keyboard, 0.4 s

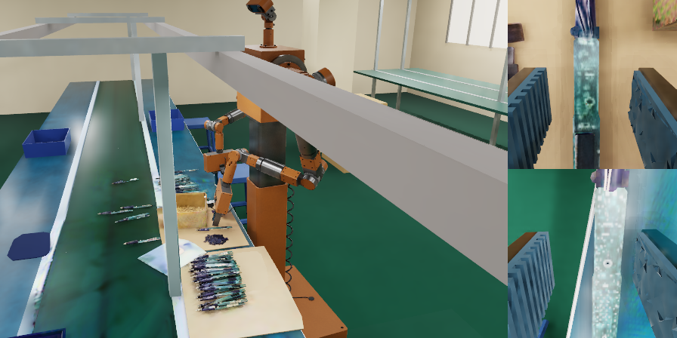R -170 847 2124, 0 100 0, -88 0 -47, 33. L -157 831 1654, -28 96 -3, -13 0 99, 33. Base. Camera 878, 0 34 94, 100 0 0

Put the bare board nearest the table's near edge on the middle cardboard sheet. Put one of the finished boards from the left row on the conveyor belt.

R> a7 f13 s5 e1 x1 L> a6 f19 s4 x1
